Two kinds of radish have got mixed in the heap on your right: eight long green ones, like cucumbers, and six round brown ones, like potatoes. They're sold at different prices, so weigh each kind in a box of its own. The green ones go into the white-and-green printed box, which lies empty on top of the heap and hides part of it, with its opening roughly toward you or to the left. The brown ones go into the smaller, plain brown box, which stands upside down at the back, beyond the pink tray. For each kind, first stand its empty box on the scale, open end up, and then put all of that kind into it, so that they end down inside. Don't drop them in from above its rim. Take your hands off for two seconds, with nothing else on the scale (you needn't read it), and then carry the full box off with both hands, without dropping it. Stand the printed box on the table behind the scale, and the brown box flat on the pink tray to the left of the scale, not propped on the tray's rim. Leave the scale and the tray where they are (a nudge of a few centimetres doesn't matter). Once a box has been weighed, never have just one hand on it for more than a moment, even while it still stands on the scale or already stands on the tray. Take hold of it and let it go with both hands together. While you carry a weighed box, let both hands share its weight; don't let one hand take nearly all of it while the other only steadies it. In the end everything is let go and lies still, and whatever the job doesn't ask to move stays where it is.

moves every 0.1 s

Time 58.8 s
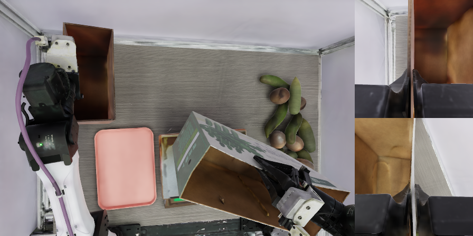C599 R559611227429551548538471588006 L451657278485570570598518502004

R468536500471507510495 L499495496509504478497
R469533506476505508495 L507496497509505484497
R477523506482503507495 L512491500508505489497
R482517508488502506495 L516496501507506492497
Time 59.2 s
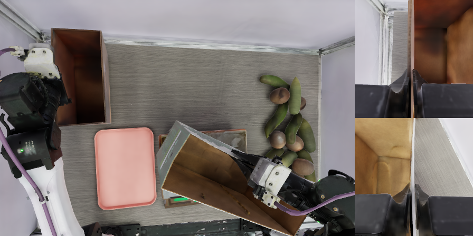C599 R551621230428555542543488590006 L446660276491569572600508505004

R485511508492502505495 L517501502505506493497
R489506504494501505495 L517505500503505493497
R491508502494500503495 L517506500502505493497
R493513499492500501495 L517505500501505493497
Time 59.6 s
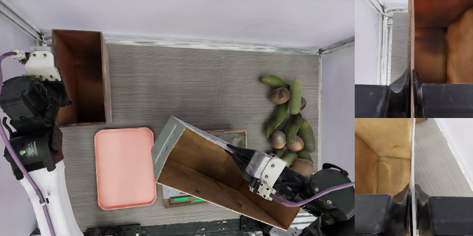C599 R549620233427553543544488589006 L446661275491567574600507505004

R495518496490500500495 L517504501501505493497
R496520495489500499495 L517503500500505493497
R498520493490500499495 L517503500500505493497
R498520493490500499495 L517503500500505493497
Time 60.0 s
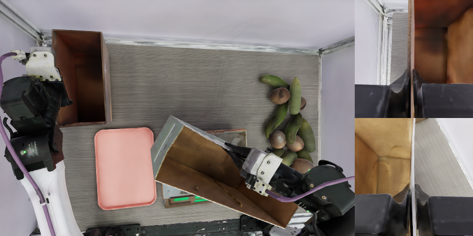C599 R548623234427554542543488589006 L446661275491567574600507505004

R499522493489500499495 L517503500500505493497
R501516490491500500495 L516503500500505494497
R501511489492500501495 L516503500500505494497
R502510488492500501495 L516503500500505493497
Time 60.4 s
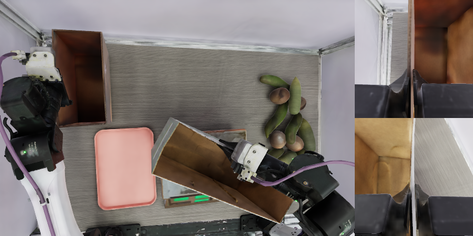C599 R547629235429558540543491590006 L446661275491567574600507505004

R503502486493500502495 L516503500500505493497
R504499485493500502495 L516503500500505493497
R504499485493500502495 L516503500500505494497
R504499485493500502495 L516503500500505494497
